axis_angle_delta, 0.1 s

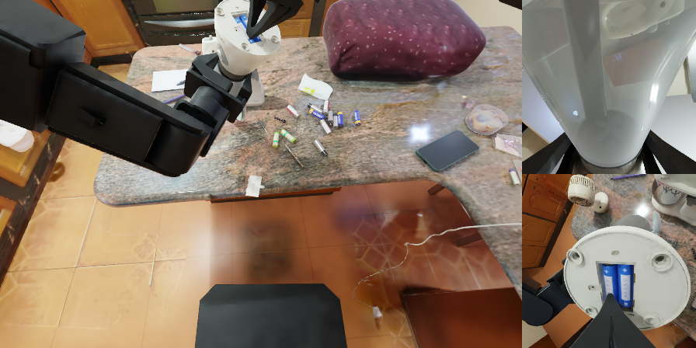R 577 38 326, 0 55 -83, 58 -68 -45, 0. L 608 77 243, 92 -38 5, 32 84 43, 58. Base. Camera 217 26 520, 49 1 -87, -1 -100 -1

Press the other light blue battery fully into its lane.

right position: 0.2 -1.8 1.3; rotation: -0.92 0.14 0.37 1.0
left position: 0.0 -0.1 0.1; rotation: -0.80 -0.59 0.11 0.3; gripper: 1.8
base: 0.0 0.0 0.0
